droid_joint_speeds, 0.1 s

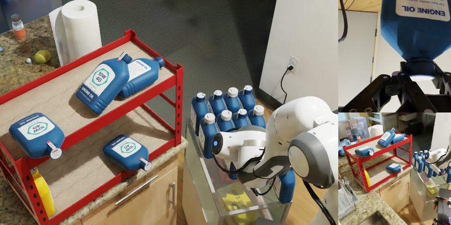R joints -41 1 -6 -148 -65 115 142, 126 -405 102, -67 -49 -56, 61 -80 -3, 38. Camera 198 617 1315, 24 -65 -72, -94 -35 0

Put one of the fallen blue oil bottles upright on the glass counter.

[-0.02, 0.03, -0.02, 0.02, 0.02, 0.01, 0.02, 1.00]
